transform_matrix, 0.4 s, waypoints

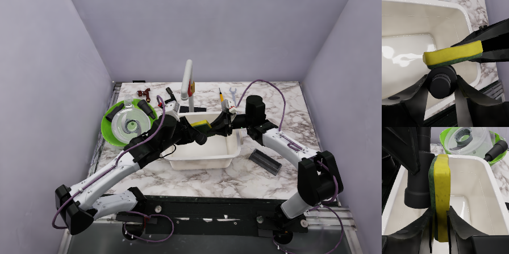R 290 19 242, -13 99 -9, 99 13 4, 13. L 254 85 265, 76 -47 -44, -14 -79 59, 36. Camera -162 30 974, 53 8 -85, 10 -99 -3
right matrix: -0.049 0.991 -0.127 0.290 0.083 0.131 0.988 0.019 0.995 0.038 -0.088 0.242; gripper: 0.013
left matrix: 0.629 -0.145 0.764 0.254 0.390 -0.791 -0.471 0.085 0.672 0.594 -0.442 0.265; gripper: 0.036

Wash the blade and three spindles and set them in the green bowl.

right matrix: -0.063 0.984 -0.166 0.277 0.066 0.170 0.983 0.061 0.996 0.051 -0.075 0.304; gripper: 0.000
left matrix: 0.625 -0.148 0.766 0.255 0.393 -0.788 -0.473 0.084 0.674 0.597 -0.435 0.267; gripper: 0.000
